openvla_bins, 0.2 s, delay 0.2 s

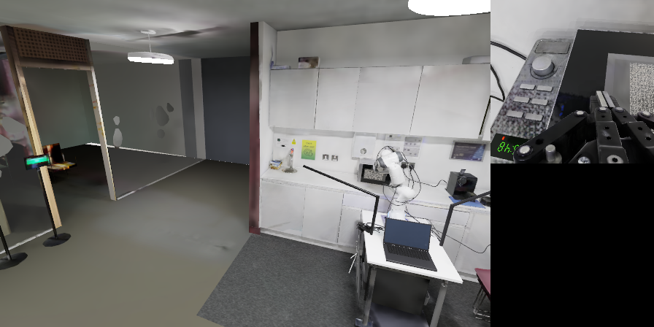R 1670 134 2901, 44 65 62, -84 4 55, 0. Camera 1160, 0 -95 -30

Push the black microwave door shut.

130 126 132 128 128 129 1
